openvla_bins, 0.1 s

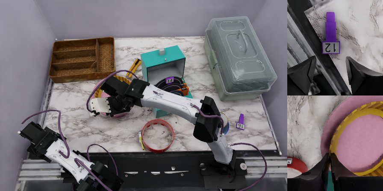R -112 62 891, -49 35 80, -31 -92 22, 3. L -401 235 911, -46 21 86, 44 -79 43, 55. Camera 956, -1 -48 -88

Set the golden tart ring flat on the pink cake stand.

128 128 128 128 128 128 0 128 128 128 128 128 128 175
